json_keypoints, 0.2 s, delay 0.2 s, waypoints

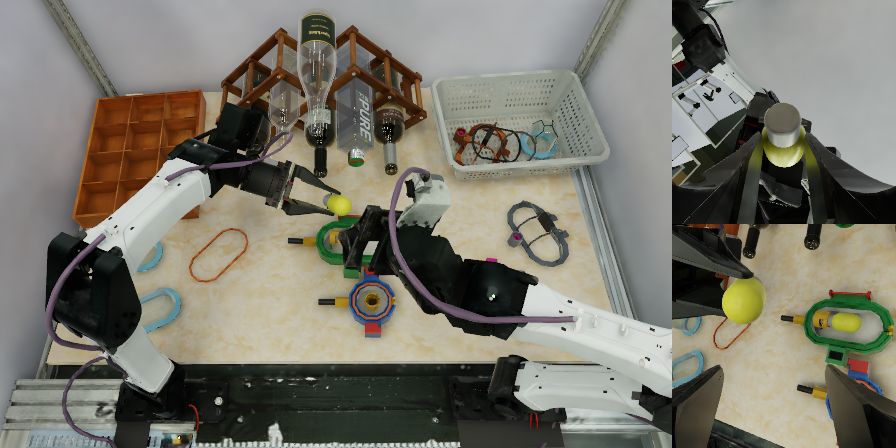R 210 -57 268, 84 39 -36, 20 -86 -47, 74. L 278 3 258, -9 -90 -43, 79 -33 52, 31. Camera -153 -37 957, 48 4 -87, 0 -100 -4
{"right": {"points": [108.8, -104.0, 311.5, 200.8, -16.2, 290.3, 219.5, -97.2, 245.9]}, "left": {"points": [289.0, 110.8, 309.8, 297.9, -5.3, 271.1, 257.4, 11.8, 244.6]}}

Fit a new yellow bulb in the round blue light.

{"right": {"points": [107.5, -70.8, 306.1, 214.4, 1.3, 303.0, 225.1, -78.8, 253.8]}, "left": {"points": [289.8, 110.5, 310.3, 285.5, -0.2, 263.0, 269.7, 6.6, 252.7]}}
